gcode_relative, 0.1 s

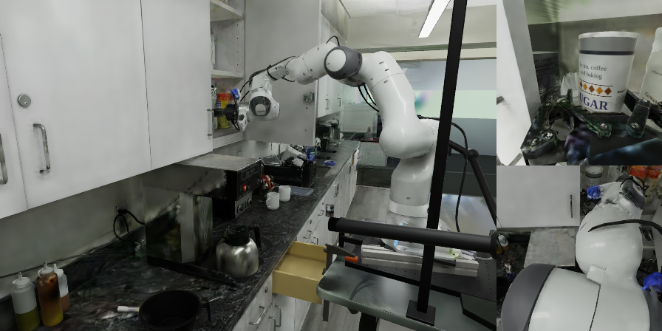R 874 -58 615, 88 47 -2, 47 -88 1, 88. Camera -89 1089 699, 52 -83 -22, -85 -53 0

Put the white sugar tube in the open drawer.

G4 P0
